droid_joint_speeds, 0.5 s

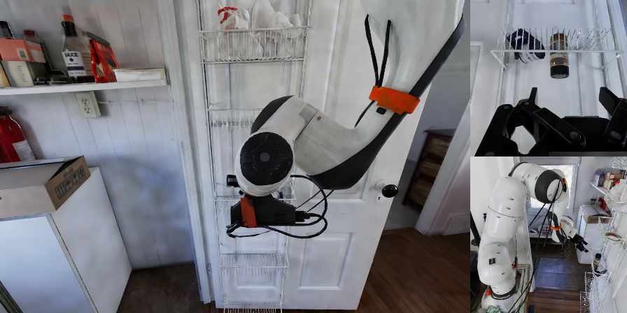R joints 21 24 22 -127 -101 128 141, 536 312 88, 78 -23 -59, 28 96 -1, 88. Camera 45 485 389, 90 -22 -38, -25 -97 -3

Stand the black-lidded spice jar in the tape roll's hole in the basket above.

[0.10, 0.34, -0.13, 0.16, -0.43, -0.30, 0.33, 0.00]
